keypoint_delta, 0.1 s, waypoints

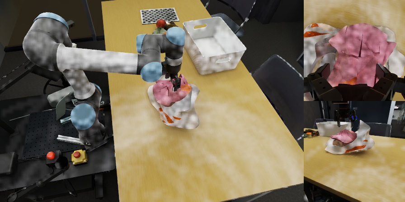R 93 757 669, 0 100 1, -36 -1 93, 85. Camera 945, 0 80 59, 100 0 0

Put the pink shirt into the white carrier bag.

R499490499502499496499499505
